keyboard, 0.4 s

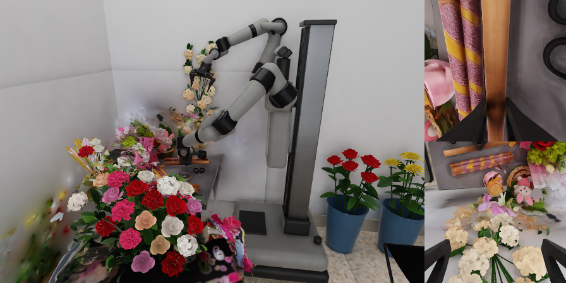R -67 203 1404, -29 96 4, -95 -29 13, 89. L -142 601 1307, -2 77 64, 3 64 -77, 18. Camera 631, 0 34 94, 100 0 0

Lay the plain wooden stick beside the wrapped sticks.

L> f2 w1 x14
